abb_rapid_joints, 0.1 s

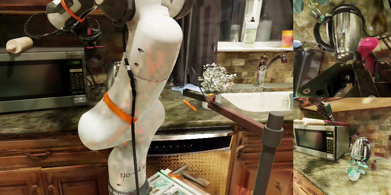R joints -4 -30 -5 -129 -41 125 63, 487 -187 348, 38 -56 -74, 83 56 0, 15. Camera -439 325 435, 70 -64 -32, -68 -73 0
MoveAbsJ [-3.5,-30.4,-5.1,-129.2,-40.7,124.5,63.5], vmax, fine, tool0;
g_MoveTo 14.9;

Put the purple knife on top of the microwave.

MoveAbsJ [-1.5,-22.8,-6.0,-122.5,-38.7,128.3,59.4], vmax, fine, tool0;
g_MoveTo 0.2;
